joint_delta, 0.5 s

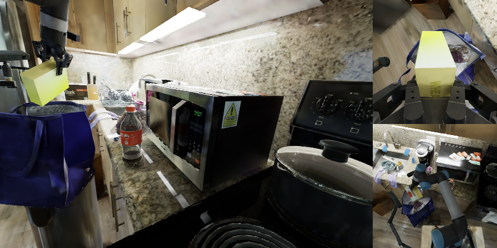R joints -159 -85 78 -84 -69 -23, 412 398 324, -12 34 -93, 68 -66 -33, 38. Camera 315 -450 319, 71 64 -28, 68 -73 7

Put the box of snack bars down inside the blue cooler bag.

R618444523530281743462
